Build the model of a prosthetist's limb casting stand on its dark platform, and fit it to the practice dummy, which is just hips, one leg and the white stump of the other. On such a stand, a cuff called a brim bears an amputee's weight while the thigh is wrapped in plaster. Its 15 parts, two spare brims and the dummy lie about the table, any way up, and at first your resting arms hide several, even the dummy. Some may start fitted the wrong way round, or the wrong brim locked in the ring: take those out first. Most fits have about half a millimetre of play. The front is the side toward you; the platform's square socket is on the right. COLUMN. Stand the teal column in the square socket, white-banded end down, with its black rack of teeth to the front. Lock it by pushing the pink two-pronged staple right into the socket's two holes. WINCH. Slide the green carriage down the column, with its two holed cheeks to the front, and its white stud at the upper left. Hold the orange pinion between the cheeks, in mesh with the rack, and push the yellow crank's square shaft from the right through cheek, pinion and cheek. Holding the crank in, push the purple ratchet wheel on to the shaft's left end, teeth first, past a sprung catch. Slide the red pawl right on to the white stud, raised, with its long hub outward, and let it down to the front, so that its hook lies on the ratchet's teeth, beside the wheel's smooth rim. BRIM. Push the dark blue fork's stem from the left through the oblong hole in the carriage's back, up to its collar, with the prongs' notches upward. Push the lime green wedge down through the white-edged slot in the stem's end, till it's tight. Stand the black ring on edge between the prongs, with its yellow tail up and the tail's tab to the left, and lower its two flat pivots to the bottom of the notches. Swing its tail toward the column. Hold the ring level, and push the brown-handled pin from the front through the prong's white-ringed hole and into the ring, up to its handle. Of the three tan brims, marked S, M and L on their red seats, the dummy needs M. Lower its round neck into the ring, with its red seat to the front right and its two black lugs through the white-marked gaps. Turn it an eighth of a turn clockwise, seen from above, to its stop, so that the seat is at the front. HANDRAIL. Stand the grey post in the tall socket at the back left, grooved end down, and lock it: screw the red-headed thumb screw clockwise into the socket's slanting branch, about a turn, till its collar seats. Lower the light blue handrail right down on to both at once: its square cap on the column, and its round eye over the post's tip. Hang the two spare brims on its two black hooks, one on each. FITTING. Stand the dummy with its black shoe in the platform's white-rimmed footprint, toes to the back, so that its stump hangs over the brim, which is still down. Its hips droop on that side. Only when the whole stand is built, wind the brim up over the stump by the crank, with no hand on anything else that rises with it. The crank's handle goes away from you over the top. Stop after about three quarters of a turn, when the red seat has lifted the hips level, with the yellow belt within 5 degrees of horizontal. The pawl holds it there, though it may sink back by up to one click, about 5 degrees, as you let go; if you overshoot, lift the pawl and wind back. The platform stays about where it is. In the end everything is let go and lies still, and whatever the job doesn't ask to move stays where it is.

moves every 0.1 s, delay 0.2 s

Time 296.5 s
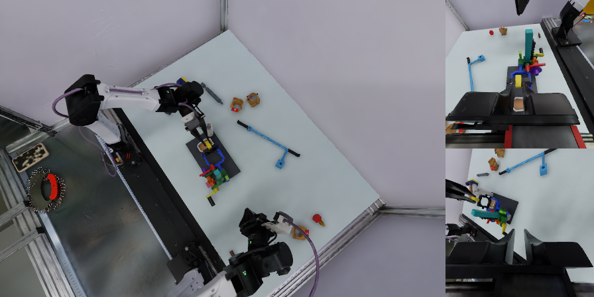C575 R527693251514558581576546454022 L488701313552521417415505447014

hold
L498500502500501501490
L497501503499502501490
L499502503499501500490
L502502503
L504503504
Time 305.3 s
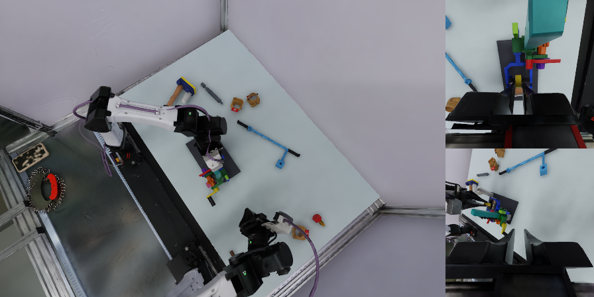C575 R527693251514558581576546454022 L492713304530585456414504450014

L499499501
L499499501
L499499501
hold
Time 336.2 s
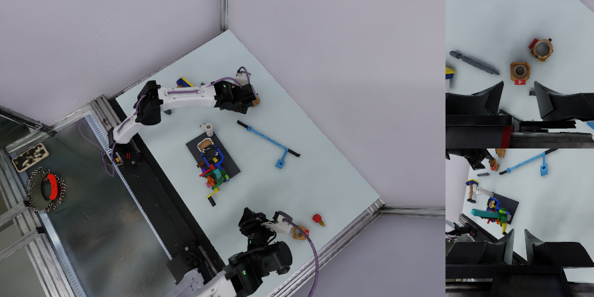C575 R527693251514557581576546454024 L517723367521579558593501465074

L503508504
L507516508501500499500
L509522512
L509524515
L506519516
L504514516
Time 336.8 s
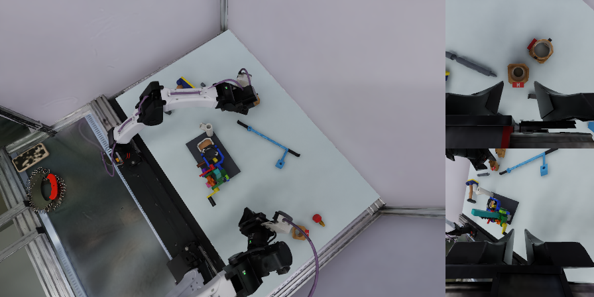C575 R527693251514557581576546454024 L519727368522579558594500465074

L503507513
L503503509
L503501506
L502500505
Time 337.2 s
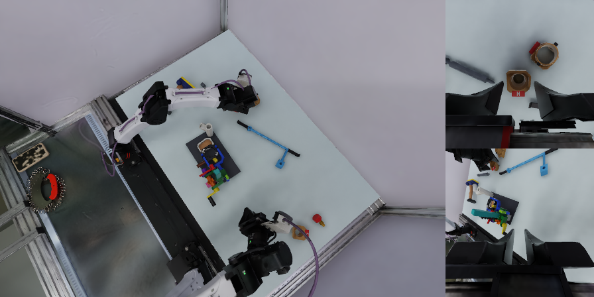C575 R527693251514557581576546454024 L520732371521578558594500466074

L502500505
L501500505
L501501504
L501501504
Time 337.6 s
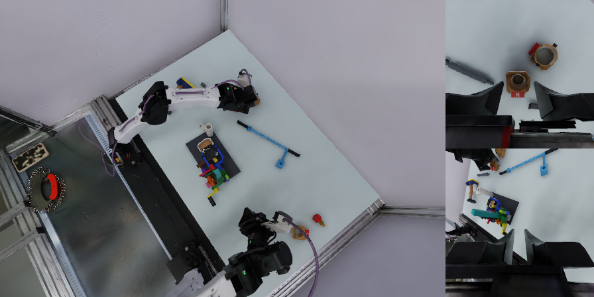C575 R527693251514557581576546454024 L520732372522578559594500465074

L501501502
hold
hold
hold
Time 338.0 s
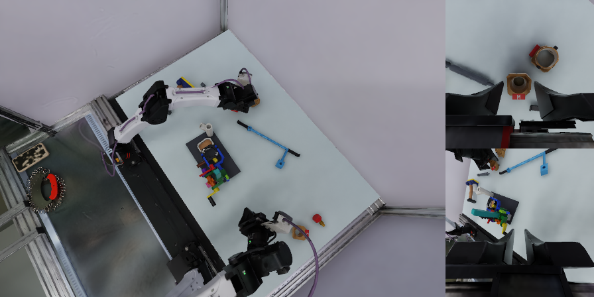C575 R527693251514557581576546454024 L520732373522578559594500465074

hold
hold
hold
L500499500500500500467
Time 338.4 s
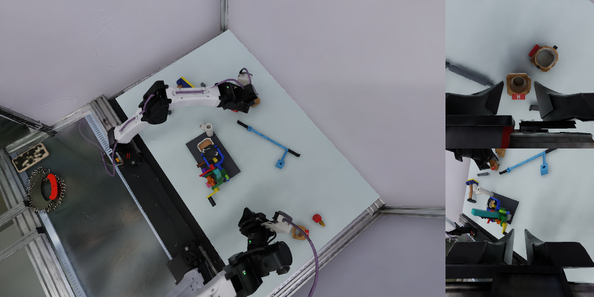C575 R527693251514558581576546454024 L520732373522578558593500464074

L500499500500500500467
L500499500500500500476
L499500500500500500487
L499500500500500500487
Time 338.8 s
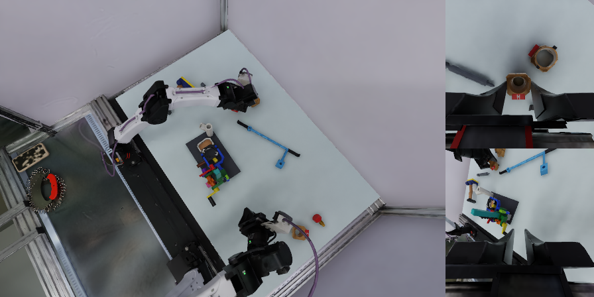C575 R527693251514558580576546454024 L520732373522578558593500464054

L499500500500500500487
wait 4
L494488499500499503490
L488477498499499505490
L483456488502497505490
L480441479506496504490
L473443457510495503490
L469441439513494500490
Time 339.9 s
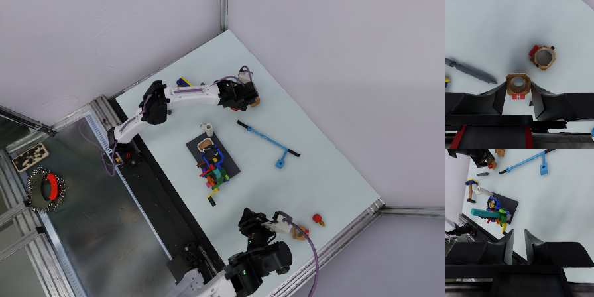C575 R527693251514558580576546454024 L519728372520579558594502465055

L469447423511493496490
L467457418508492494490
L466469422502490494490
L463477425497488495490
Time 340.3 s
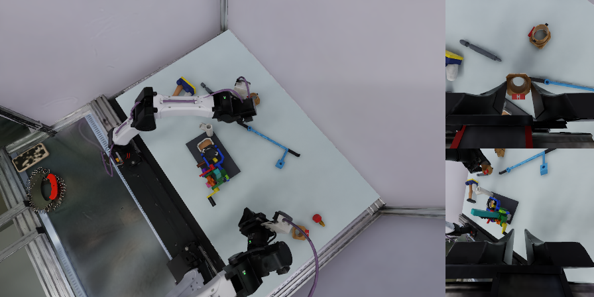C575 R527693251514558580576546454024 L514716352520575563593505465055

L458474432493488496490
L454469435491489497490
L450472447492493498490
L448479457493496500490
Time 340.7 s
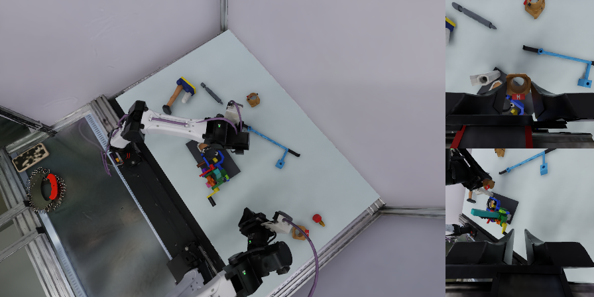C575 R527693251514558580576546454024 L507711326521577561595500469055

L457498475496497502490
L470512487498498502490
L480519497500498503490
L485520500501498503490
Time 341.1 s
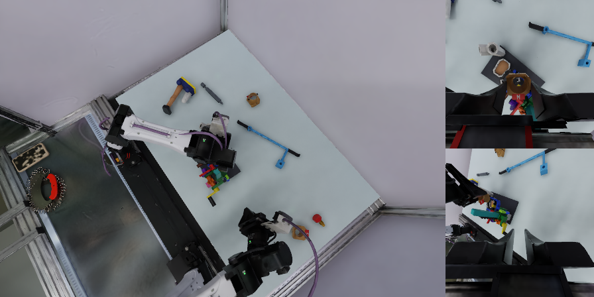C575 R527693251514558580576546454024 L496707313521580556595497470055

L491507499
L494500499
L493497499
L493497500
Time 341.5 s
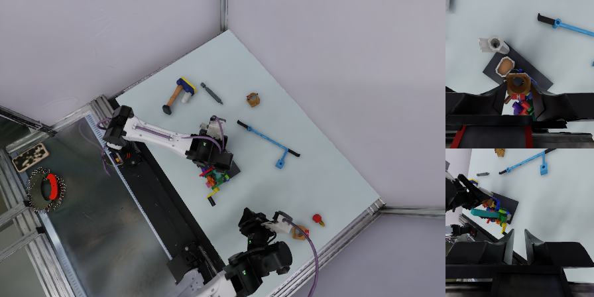C575 R527693251514558580576546454024 L493714313517581557596500471055

L492497499
L492497499
L493497500
L493497501
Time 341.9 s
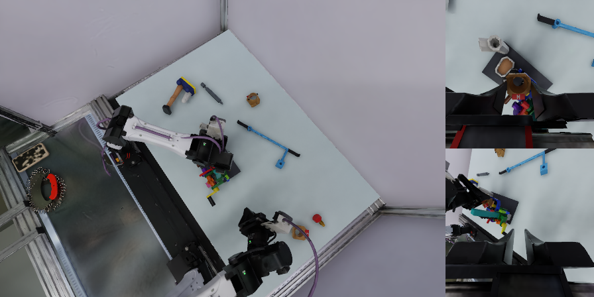C575 R527693251514558580576546454024 L493714313518581557596499472055

L495498501
L495498501
L497498501
L498497501
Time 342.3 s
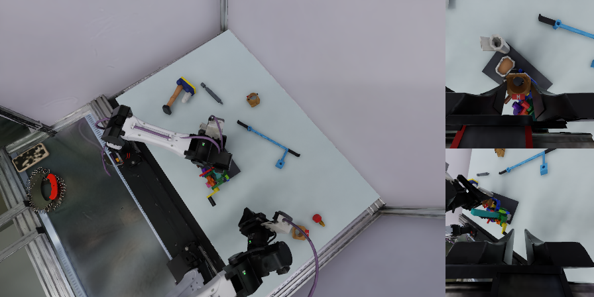C575 R527693251514558580576546454024 L492714313517581557596498473055

L500497501
L500497501
L501497501
L502498501
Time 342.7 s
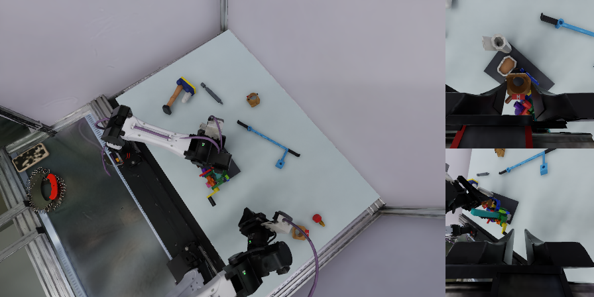C575 R527693251514558580576546454024 L491714313516581557596500472055

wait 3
L500500501
L499500501501499500490
L498500501502498500490
L496501501503496501490
L496502501504495501490
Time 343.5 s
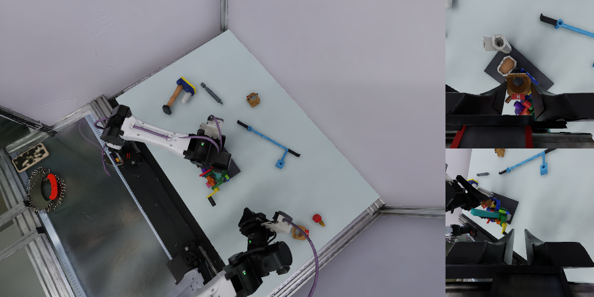C575 R527693251514558580576546454024 L491713313517581557596499473055

L497503500504495501490
L499504500504496500490
L501506500504496501490
L502508500504497501490
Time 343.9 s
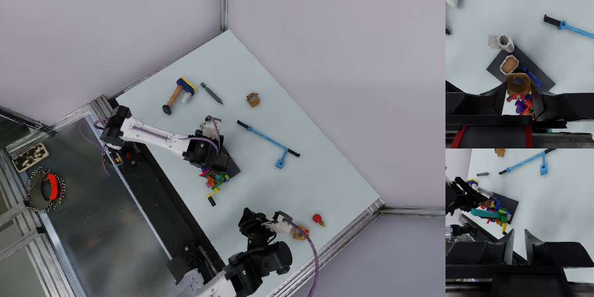C575 R527693251514558580576546454024 L489712313514580559597500476055

L502509500504498502490
L503510500503499502490
L504510500503499502490
L504509501
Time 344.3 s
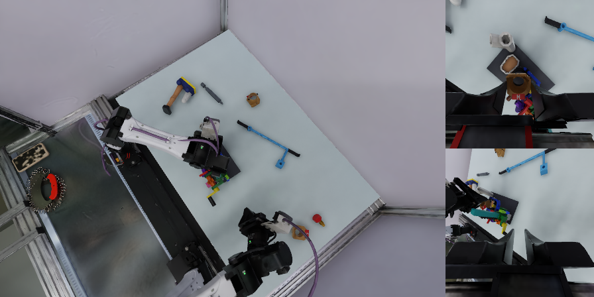C575 R527693251514558580576546454024 L489712312514579560598500478055

L504509501
L504509501
L504509501
L503508501
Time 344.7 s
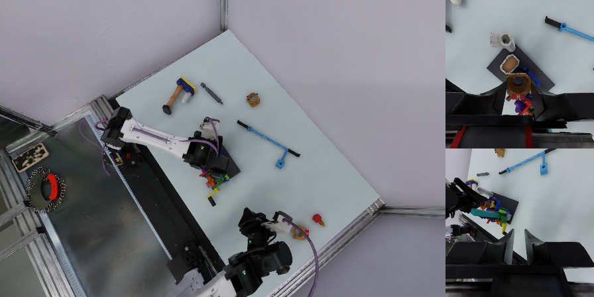C575 R527693251514558580576546454024 L489712312514579560598500478055

L501505501
hold
L501498500
hold
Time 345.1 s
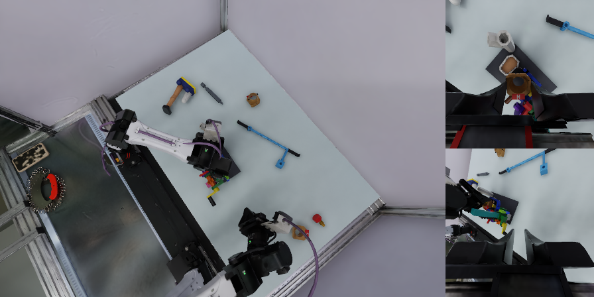C575 R527693251514558580576546454024 L490715312512578562598502479055

hold
hold
hold
hold
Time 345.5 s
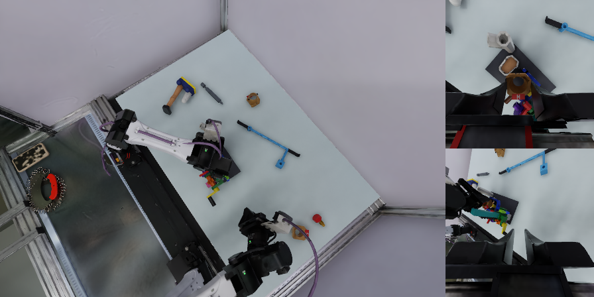C575 R527693251514558580576546454024 L490714312512577562598501479055

L499501501499499500490
L499502503498498500490
L500502503
L499502502
L500503501
L500503501
L500503501
L500504501
L500505501
L500505501
L499506501
L498507500
L498508500
L498508500
L497508500
L497508501
L496507501
L497507501
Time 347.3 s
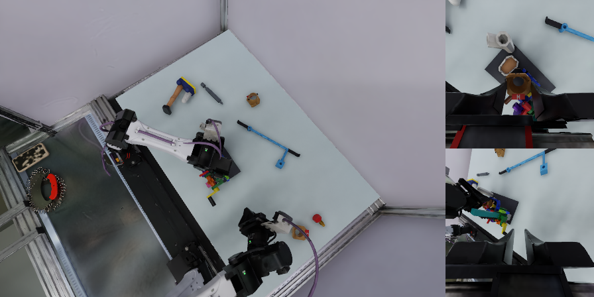C575 R527693251514558580576546454024 L490715312512577562598501479055

L498504500
L498503500
L498503500
L498502500
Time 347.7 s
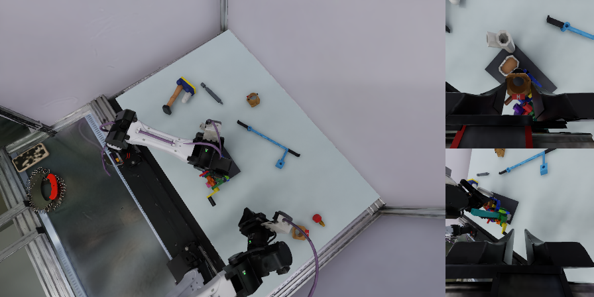C575 R527693251514558580576546454024 L490716313512578562598502479055

hold
hold
hold
hold
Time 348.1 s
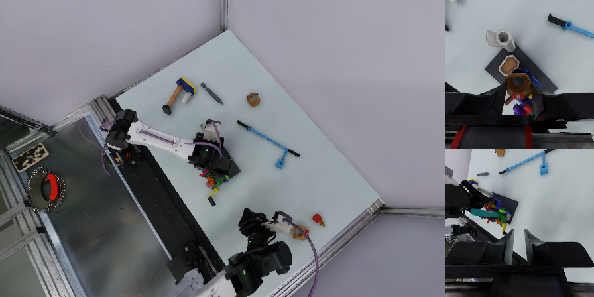C575 R527693251514558580576546454024 L489717313511578561598502480055

L500500499
L501501499501501499490
L501502499
L501503499
L501502499
L502502499
L501502499
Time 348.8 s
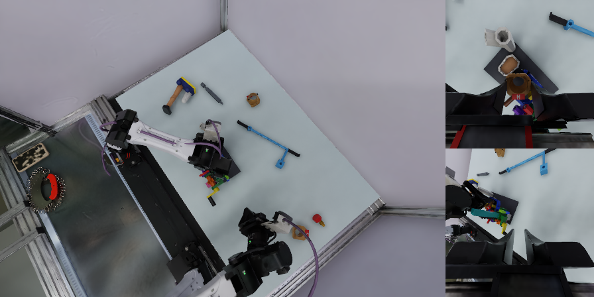C575 R527693251514558580576546454024 L489718313511578561598502480055

L501502499
L501503498500501500490
L500503498
L500503498
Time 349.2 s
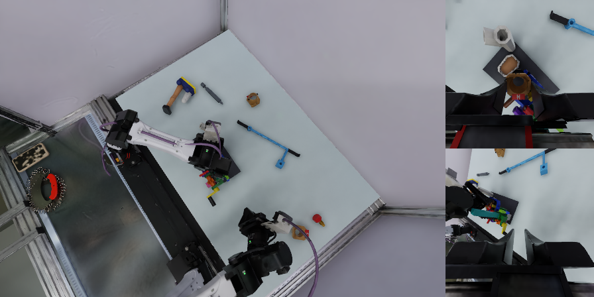C575 R527693251514558580576546454024 L489719313511578561598502480055

L499503498
L499503498
L499503498
L499503498
L499503498
L499503498
L499503498
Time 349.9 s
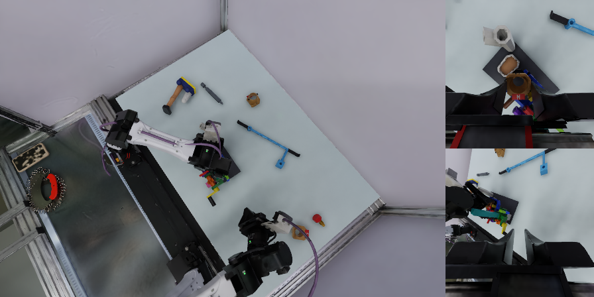C575 R527693251514558580576546454024 L489719313511578561598501480055

L499503498
L499503498
L502501499500503501490
L505500500500505499490
L506500499500508499490
L506500498500510499490
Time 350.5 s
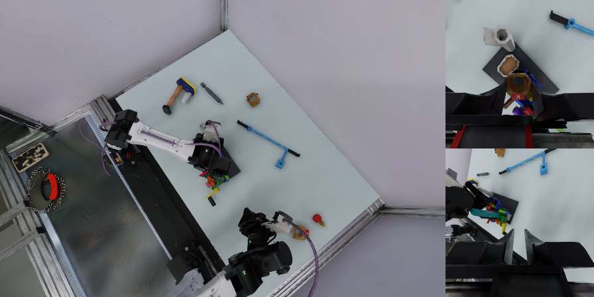C575 R527693251514558580576546454024 L489720313512578561598501480055

L506500497500512500490
L507500497500514500490
L508500496500516500490
L508500496499518500490
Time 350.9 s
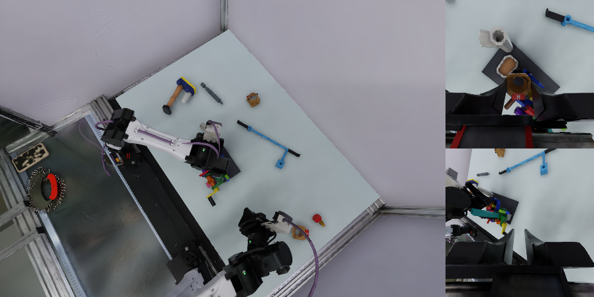C575 R527693251514558580576546454024 L490720313517578560596500472055

L508499496499520500490
L508499495499521500490
L509499495499522500490
L509499495499522500490
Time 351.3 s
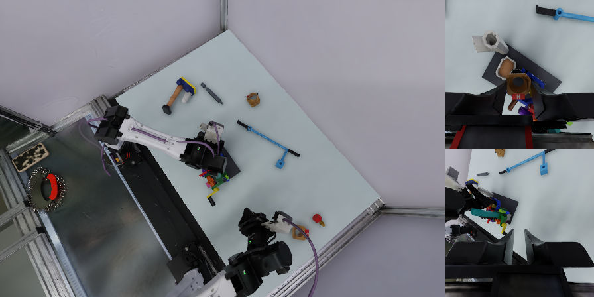C575 R527693251514558580576546454024 L490720312525578557591500459055

L508499495499522500490
L508499495499522500490
L507499495498522501490
L507499495498522501490
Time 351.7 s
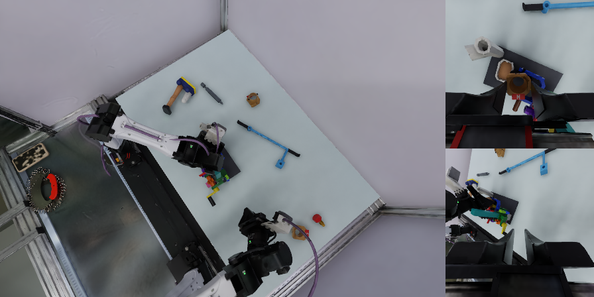C575 R527693251514558580576546454024 L491719312535578552582501443055

L506499495498521501490
L506499495499520500490
L505499495499519500490
L505499495499518501490
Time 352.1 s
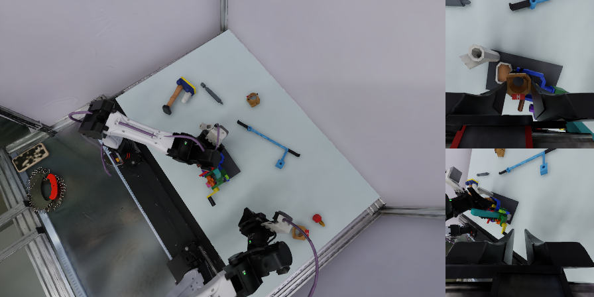C575 R527693251514558580576546454024 L491719312543578544571501429055

L504499495499516501490
L504500496499515501490
L503499496498514500490
L503500497498513501490
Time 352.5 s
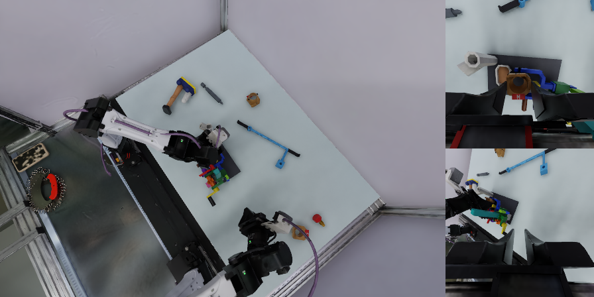C575 R527693251514558580576546454024 L491719312549578538560501420055

L502500497499511501490
L502500498499509501490
L501500499499506501490
L500500499499504501490
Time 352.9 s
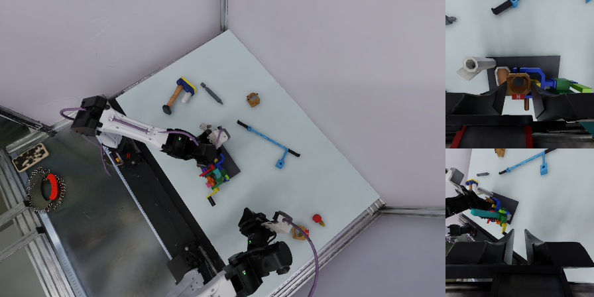C575 R527693251514558580576546454024 L491719312552579533553501415055

hold
hold
hold
hold
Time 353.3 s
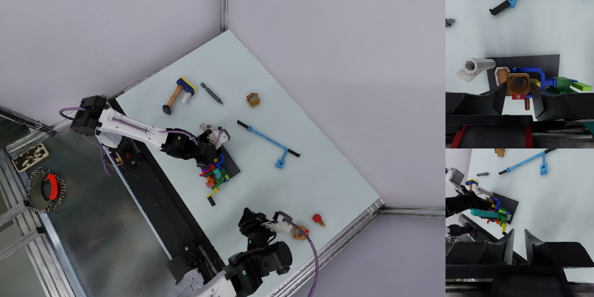C575 R527693251514558580576546454024 L491719311553579532551501414055

L500500499500504500490
L500500499500505500490
L500499499500506500490
L500500499500506501490
L500500499501506501490
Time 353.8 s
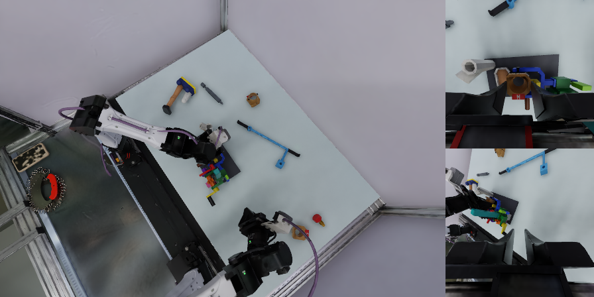C575 R527693251514558580576546454024 L492719312554578531550500413055

L500500500500500500490
hold
hold
hold
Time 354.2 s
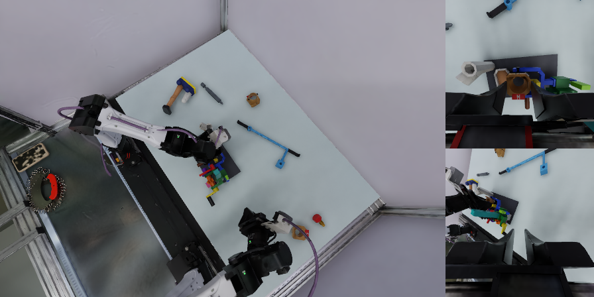C575 R527693251514558580576546454024 L492719312555578529548499412055

L504496500
L507493500
L507493500500500500514
L507493500500500500507
L508494499500500499505
L511492500
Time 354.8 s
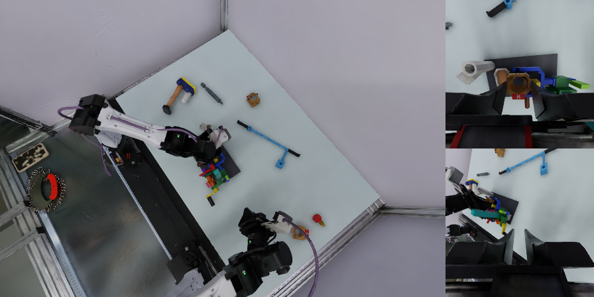C575 R527693251514558580576546454024 L492719311554579528548499412060

L513491500500499496500
L514491500500499496500
L513492500500499496500
L510495501500499497500
